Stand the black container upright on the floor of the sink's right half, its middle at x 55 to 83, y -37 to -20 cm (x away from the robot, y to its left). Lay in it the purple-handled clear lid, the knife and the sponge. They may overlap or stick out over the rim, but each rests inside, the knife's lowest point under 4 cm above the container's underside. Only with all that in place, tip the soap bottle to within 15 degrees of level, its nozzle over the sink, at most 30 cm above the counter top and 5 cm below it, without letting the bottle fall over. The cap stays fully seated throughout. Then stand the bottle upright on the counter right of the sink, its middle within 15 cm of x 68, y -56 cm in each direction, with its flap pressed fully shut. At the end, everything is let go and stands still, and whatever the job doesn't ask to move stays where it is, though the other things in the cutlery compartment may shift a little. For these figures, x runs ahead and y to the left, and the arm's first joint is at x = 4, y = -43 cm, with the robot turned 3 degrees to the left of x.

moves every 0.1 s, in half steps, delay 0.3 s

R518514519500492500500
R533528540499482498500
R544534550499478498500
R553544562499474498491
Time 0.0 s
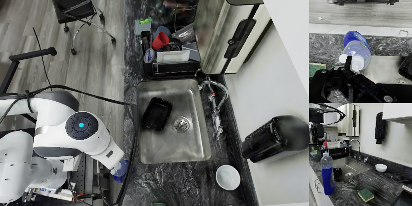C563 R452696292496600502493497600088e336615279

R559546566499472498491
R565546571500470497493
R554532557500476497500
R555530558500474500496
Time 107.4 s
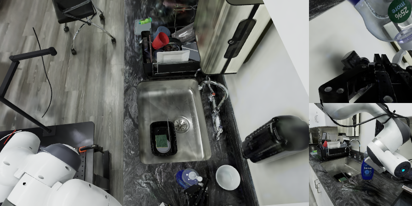C563 R547704270552499585433437540006e424639262

R466476519498496507500
R468478517498496507500
R469480519499496508500
R468486520499496508500
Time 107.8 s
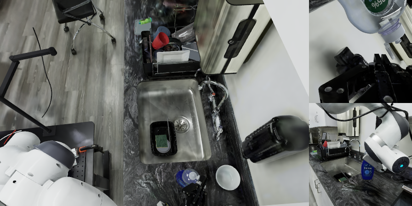C563 R545699271552498585433437539006e421635262

R465494520499496508500
R465502520496496505500
R465508520494498502500
R466512519489498496500
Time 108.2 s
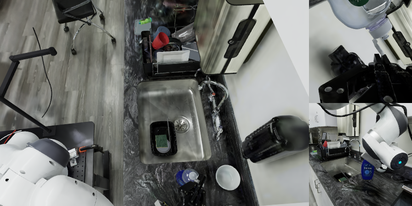C563 R542695273552497586432437539006e419633263

R466516519485498487500
R468518517481498482500
R469520516478498479500
R471522515478498479500
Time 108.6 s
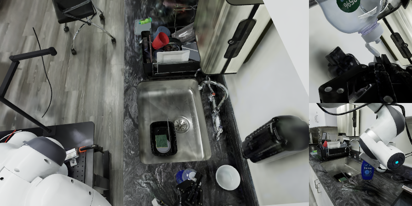C563 R540695274552497585431439540006e417631264

R472526516478496479500
R474528515481496482500
R475530514482496484500
R477528513485496491500
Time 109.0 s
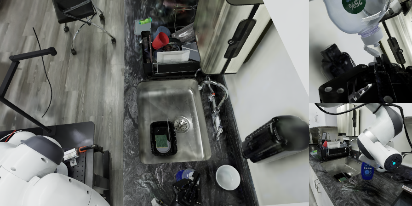C563 R538696275552497585425451544006e416630264

R479526512490496497500
R481522512493496501500
R483520511494496502500
R483518511492496503500
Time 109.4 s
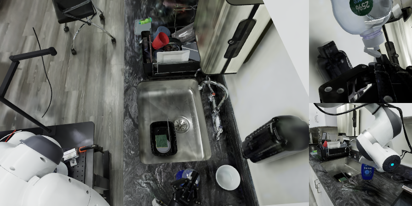C563 R537697276552497585421461547006e415630264

R485516509494496505500
R488512507495496504500
R492502503
R496500501
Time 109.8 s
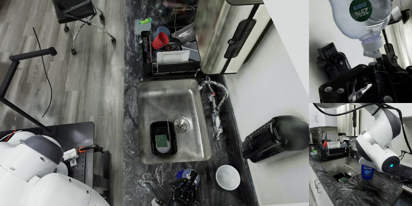C563 R536699276551498586420462547006e415630265

hold
hold
hold
hold
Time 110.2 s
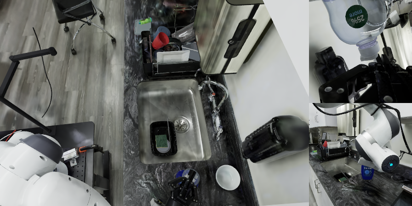C563 R534700277550500586420462547006e415629265

hold
R493480488
R487462477
R480458465500502500523
R475456458503500500523
R471464456504500499539
R470472458506498501530
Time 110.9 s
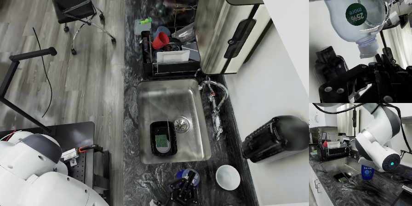C563 R534698275551501586420463547007e414629265

R471480462507498499540
R474482467507498499531
R479482473507498499522
R484482482507496499513
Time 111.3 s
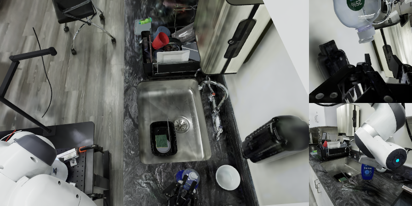C563 R530695269552503586421464549041e411627264

R485480487507496499524
R485480487507496499520
R485480484507496499517
R485480481507496499508
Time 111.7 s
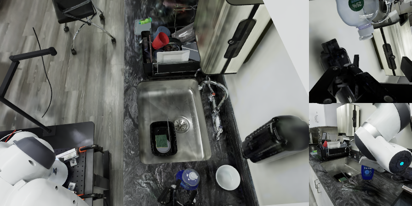C563 R528695265552503585421463549069e411626263

R485480481506498501500
R489482486506498501500
R491482492507496499500
R492482496507496499500
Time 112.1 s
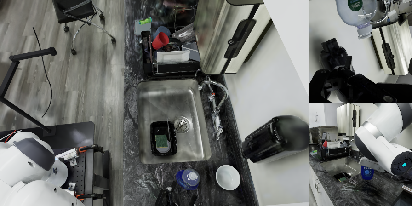C563 R527695263552502586421463549088e410626262

R493482498507496499500
R495484496506496498500
R495484496506496498500
R498486497
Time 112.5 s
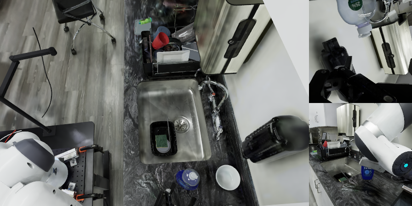C563 R526694262552503585421463549088e410626262

R500490497
R504494499
R506496501
R506498501
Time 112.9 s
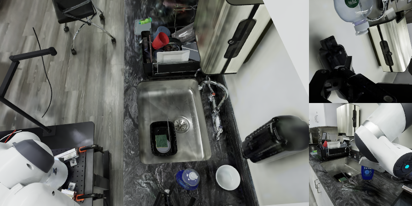C563 R525693262551500586420462547088e410626261

R506500501
R504504499
R503504498
R503506498
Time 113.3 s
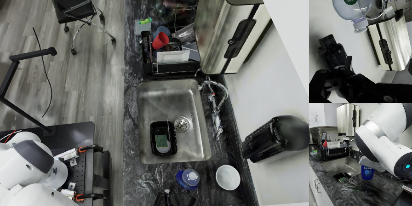C563 R525692262550499586420462547088e410626261

R502506499
R502506499
R502506499
R502506499
R502504499
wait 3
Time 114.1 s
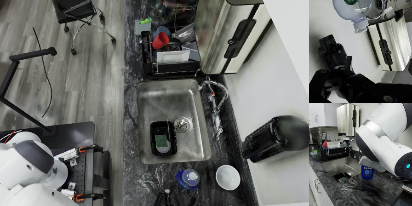C563 R525692262550500586420462546088e410626261

hold
hold
hold
hold
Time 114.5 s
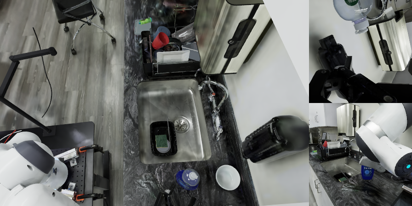C563 R525692262550500586420462546088e410627261

hold
hold
hold
hold
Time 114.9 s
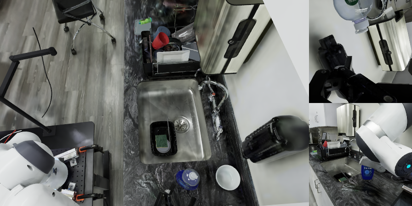C563 R525692262550500586420462546088e410627261

done
